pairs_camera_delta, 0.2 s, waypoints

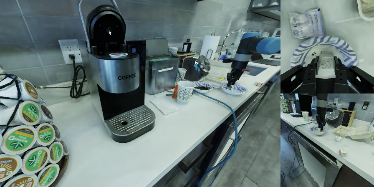R 614 -66 758, 0 88 47, 91 -19 36, 28. Camera 353, 0 -88 -48

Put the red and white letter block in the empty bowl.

position x=+0 y=-13 z=-6 rotation rx=+0.4 ry=+0.0 rz=+0.1 grip=-28
